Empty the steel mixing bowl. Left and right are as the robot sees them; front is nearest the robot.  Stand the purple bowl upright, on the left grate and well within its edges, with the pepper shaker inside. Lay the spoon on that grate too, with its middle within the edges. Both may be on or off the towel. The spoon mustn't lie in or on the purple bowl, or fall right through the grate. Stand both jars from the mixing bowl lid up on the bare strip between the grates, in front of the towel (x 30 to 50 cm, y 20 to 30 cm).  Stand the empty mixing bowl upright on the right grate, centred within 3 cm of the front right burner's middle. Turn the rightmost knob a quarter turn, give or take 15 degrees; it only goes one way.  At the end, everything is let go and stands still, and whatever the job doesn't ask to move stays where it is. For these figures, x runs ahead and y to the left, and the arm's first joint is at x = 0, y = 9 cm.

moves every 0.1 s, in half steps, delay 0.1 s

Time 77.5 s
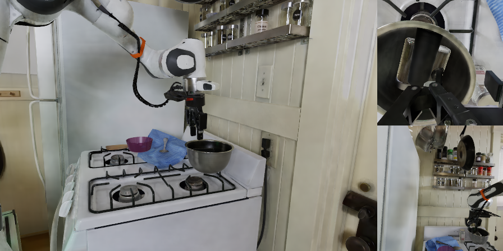C511 R510551460509599504467500594057e410454390

R496498440498526508500
R491498447498522508500
R487498454498518508500
R483498459498514508500
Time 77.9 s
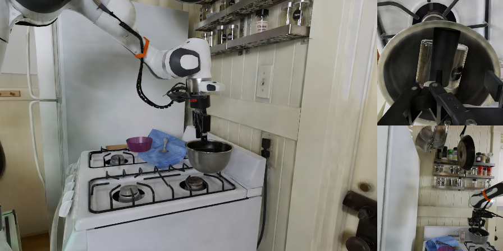C511 R513552455509600503476500597057e410454389

R482498463498512508500
R482498465498512508500
R482498465498512508500
R482498465498510508500
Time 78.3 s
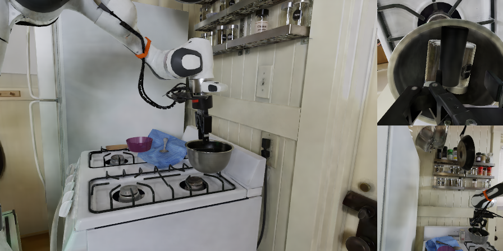C511 R515552452509600502482500598057e411454389

R480498469498508508500
R479496475498506508500
R475496480498504508500
R474496482498502508500
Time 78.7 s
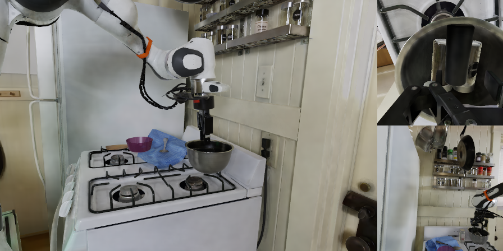C511 R516552451509600502485500599057e411454388

R474496484498502508500
R474496484498502508500
R477494487
R482494490
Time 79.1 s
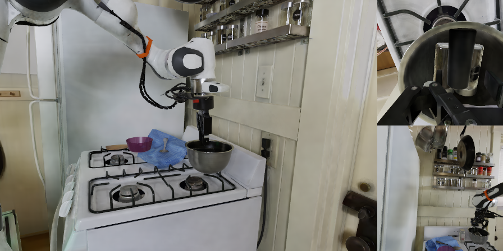C511 R514552449507600500485501599057e410454388

R487496496
R492500500
R497502503
R501504503
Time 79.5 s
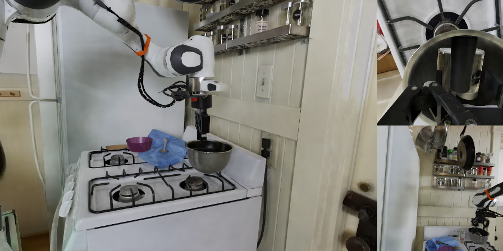C511 R512551448506600500486500599057e410453387

R503502503
R506502502
R506502502
R506502502
R506502502
R505502504
R505502504
R505502504
R505518504
R505536504
R505552504
R507564504
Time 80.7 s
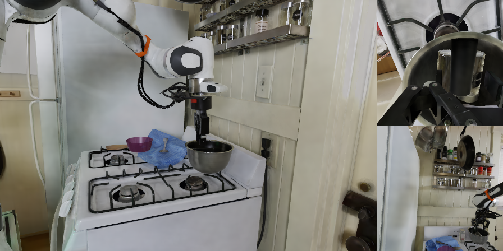C511 R512554448505600500486501599057e410454387

R507560504
R506550506
R505540506
R505534506
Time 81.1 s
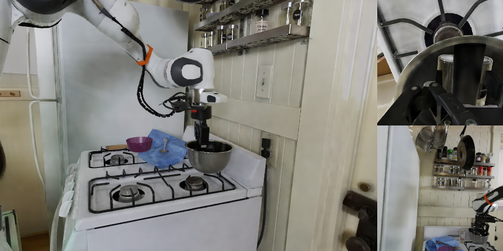C511 R512562448505600499485502599057e412456389

R505522506
R505514506
R503508505505500497460
R503504505505500497460
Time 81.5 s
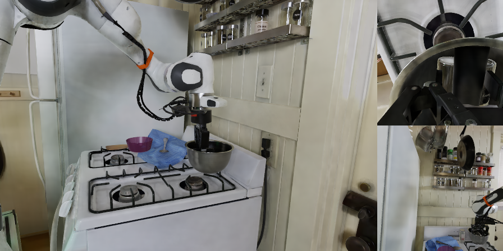C511 R513564448506600499485501599050e413456390

R503504503505500497460
R499504502503500499460
R498502499502500501462
R498502499502500501462
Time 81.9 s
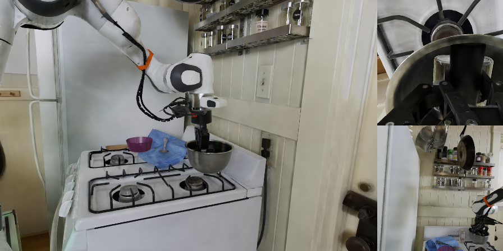C511 R513564449507600500485501599038e413456390

R498502499502500501462
hold
R497502497
R497502497
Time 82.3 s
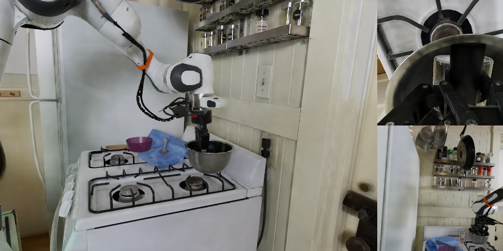C511 R513564449507600501486500599038e413456390

R497502497
R505482497
R515460500
R527422502498498506490
R536382505498498512490
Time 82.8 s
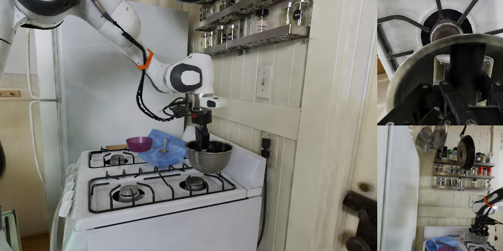C511 R514563449507600501486500599038e413456389

R504372528498498514490
R471378552498498512490
R438416567498496508490
R417448571496498505490
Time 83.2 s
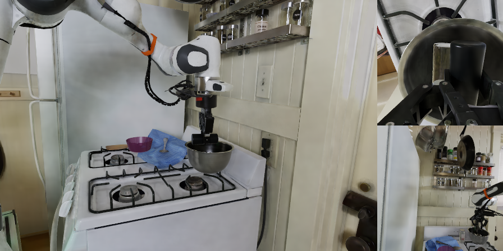C511 R513548453502600502485498599038e412455389

R410468567
R408482560495502503490
R407488549495504503490
R409488545494504500490
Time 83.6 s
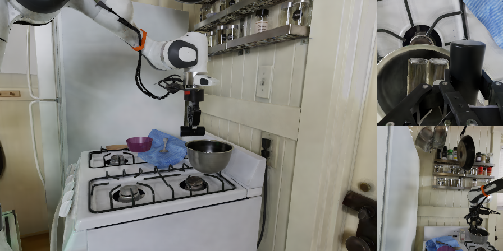C511 R499547465500600502483498599038e408454390

R411488544494504498490
R415490545495504496490
R417492545495504496490
R423494547495504494490
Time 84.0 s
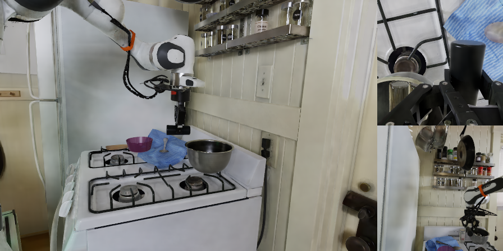C511 R485548473497600502483498599038e404452390

R425498548496504492490
R428500549496504492490
R428502551496504492490
R430504552496504492490
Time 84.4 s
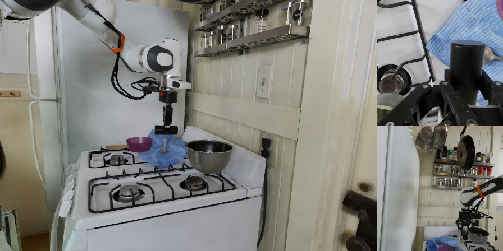C511 R473551481497600501483498599038e401452391

R432506552496504492490
R433508555498504493490
R434510557498504493490
R438514558498504493490
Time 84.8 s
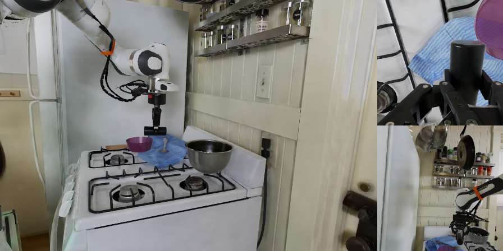C511 R461554489497600501483498599038e399452393

R442516558496504492490
R451516556496504492490
R461514551496504492490
R472512544498504493490
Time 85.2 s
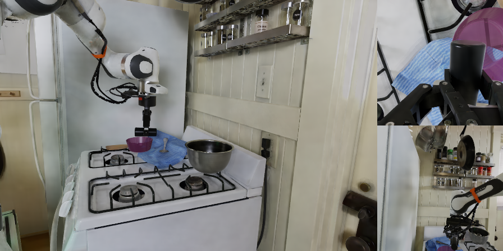C511 R452557495497600501484499599038e398452395

R482506538498504493490
R490502532498504493490
R493500529498504493490
R496498528498504493490
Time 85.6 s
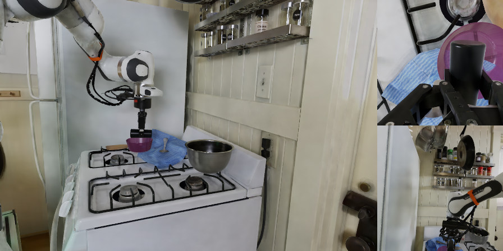C511 R448559498497600501484498599038e397453397

R496498528498504493490
R496498528496502492490
R497498529496502492490
R499496529498502493490
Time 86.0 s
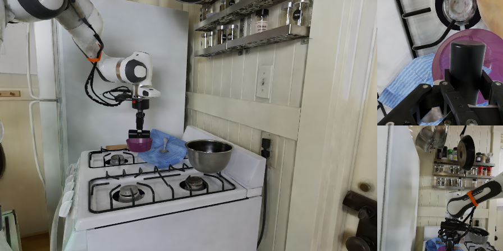C511 R446560499497600501484499599038e397453398

R504494526498504493490
R507492523498504493490
R510490522498504493490
R512490521498504493490
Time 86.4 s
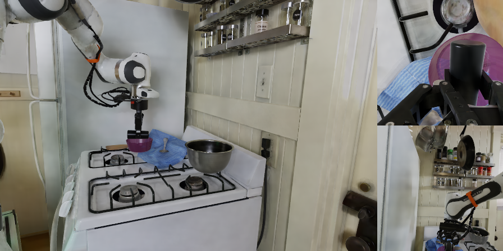C511 R445561500497600501484499599038e397454398

R512490521498504493490
R511490520498502493490
R509490518498502493490
R507494513
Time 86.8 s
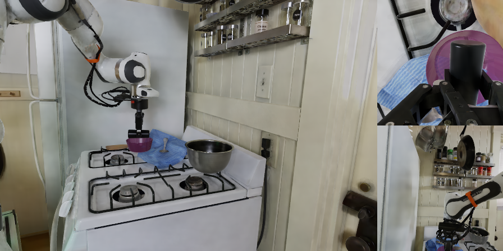C511 R446560502500600501485499599038e397454399

R505496506
R505500497
R502500492
R501498490
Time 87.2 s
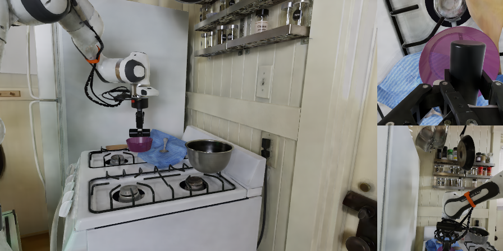C511 R447560504501600501485499599038e397455400

R498498493
R497496495
R497498497
R497498497
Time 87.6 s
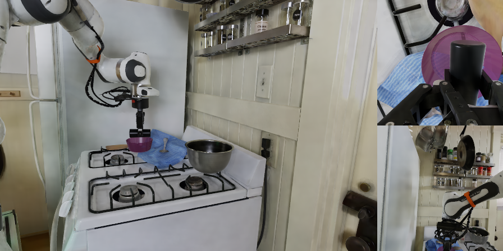C511 R447560503501600500486500599038e397455400

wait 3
R499516497
R497536495
R497550495
R499562497
R501560503
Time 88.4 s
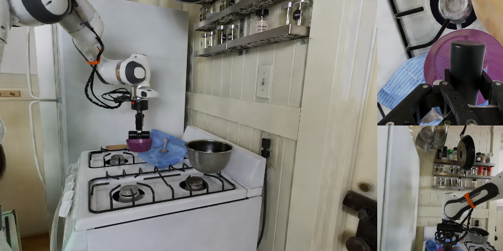C511 R446564502500600498485502599038e398455401

R503554505
R504546508
R504540508
R504530508
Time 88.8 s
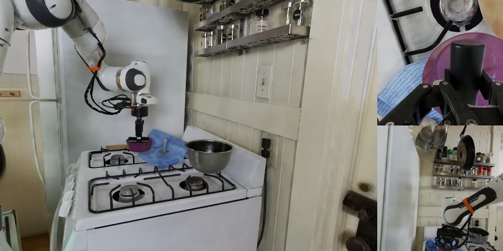C511 R446570502500600498485502599038e399457403

R502522507
R502514507504500499515
R502510507504500499515
R502510507504500499515
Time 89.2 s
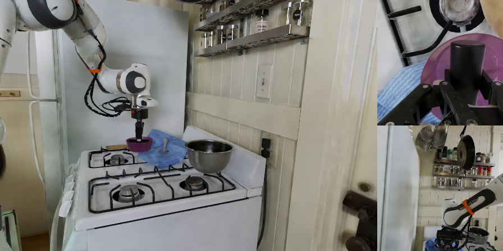C511 R446571502500600498485502599048e399457404

R502510507504500499508
R503510505
R501510503
R500508500
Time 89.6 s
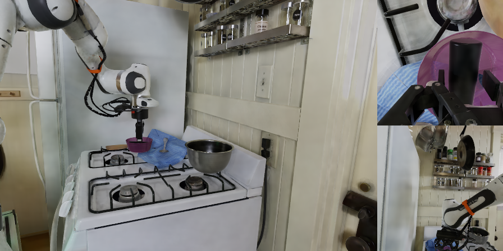C511 R446572502500600499485501599052e399457404

R500504500
hold
hold
hold
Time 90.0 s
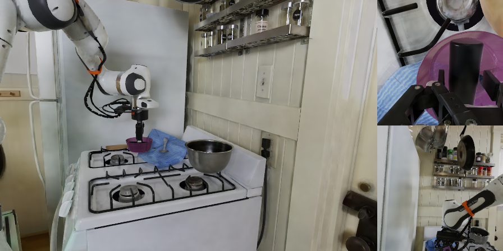C511 R446573502500600499485501599052e399457403

R500476500
R500452500
R514418488502500501535
R527390475499500502535
R544394453497500501532
R556412440497498503524
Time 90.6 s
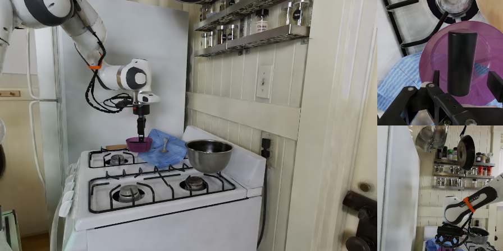C511 R450562502502600501486499599072e399455400

R561434433496498505515
R562450429496498505506
R559456430498498508500
R557458432498498508500
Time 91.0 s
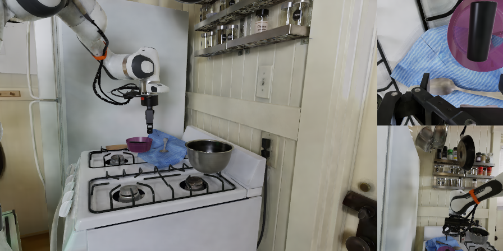C511 R462555493503600501487499599087e399453395

R557460432498496508500
R557462432498496508500
R557464432498496508500
R557470432497498510500
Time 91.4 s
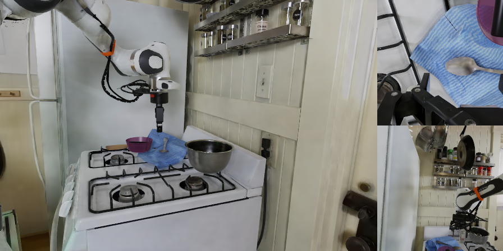C511 R474551482502600501486500599087e400452392

R557474432497498510500
R557478432499498510500
R559482432498498512500
R559486432498498512500
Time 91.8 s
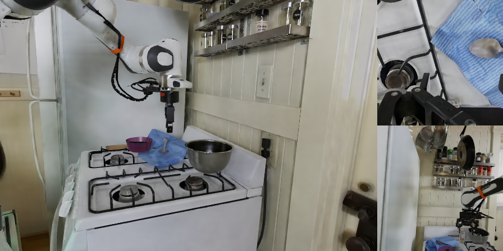C511 R483550473500600500487500599087e402452390

R558488434498498512500
R561492437498496512500
R563496440498496512500
R566498443498496512500
